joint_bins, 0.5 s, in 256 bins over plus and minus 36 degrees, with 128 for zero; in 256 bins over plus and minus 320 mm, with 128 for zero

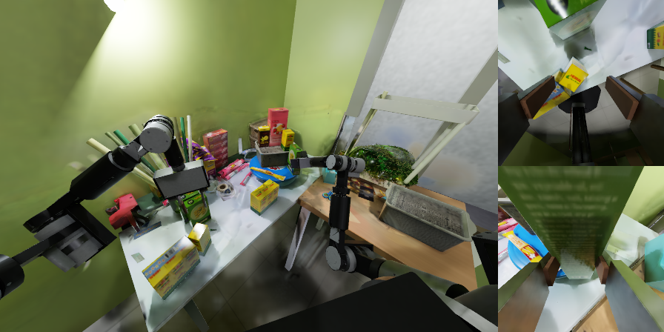R joints 135 -92 -75 -99 -3 87 -13, 757 -441 172, 83 -7 -55, -8 -100 0, 33. L joints -157 -102 149 -85 -65 116 -89, 542 78 205, -6 -10 -99, 8 -99 9, 62. Torso joints 495. Base. Head -14 34. Camera 128 -12 643, 80 -20 -57, -25 -97 0

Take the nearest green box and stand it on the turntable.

128 128 128 128 128 128 128 90 136 134 161 110 133 120 207 215 128 128 128 128 128 128
